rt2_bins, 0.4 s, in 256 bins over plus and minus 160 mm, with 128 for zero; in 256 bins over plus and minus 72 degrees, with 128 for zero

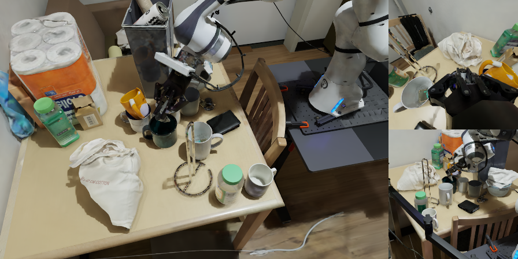R 708 64 155, 63 53 -58, 63 -77 -2, 26. Camera 692 619 802, -11 -58 -81, -98 19 -1

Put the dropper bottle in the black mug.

0 127 128 97 128 128 128 254
